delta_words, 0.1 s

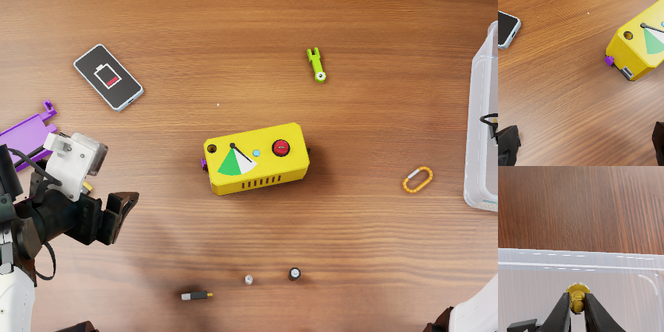R 475 832 308, 49 87 -11, -13 -5 -99, 9. L -191 755 217, 42 73 55, 88 -16 -45, 86. Camera 906, 1 95 31, 100 -1 0

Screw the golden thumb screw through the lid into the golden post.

R right 4 up 52 away 11 tipaway 4 tipright 1 close 9 L right 15 up 8 away 9 tipnear 2 ccw 4 tipright 8 close 5
